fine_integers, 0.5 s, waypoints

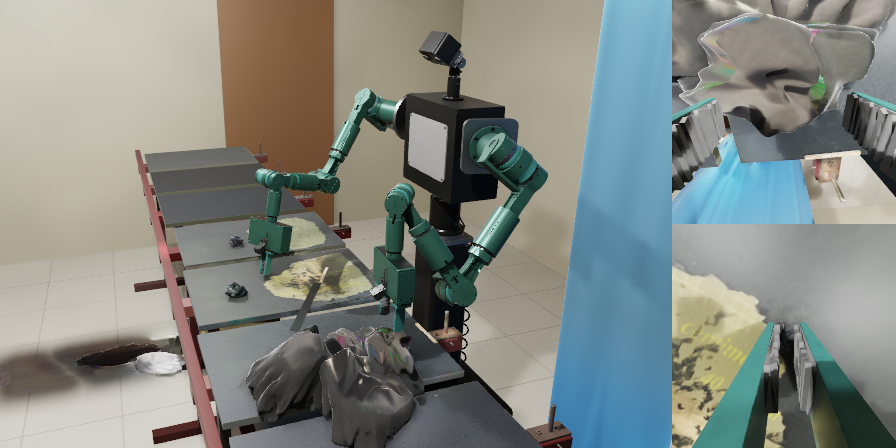R 534 -131 31, 20 12 -97, 49 -87 0, 10. L 358 462 127, 0 -1 -100, -4 -100 1, 80. Camera 949 1673 863, -32 -88 -34, -94 35 0
53399,-13054,3096,-29557,-7810,-3482,1033,35786,46179,12675,31311,-572,-26,8000

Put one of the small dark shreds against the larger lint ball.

53481,-13043,4435,-29536,-7758,-3676,685,35806,46171,12694,31309,-573,-17,8000
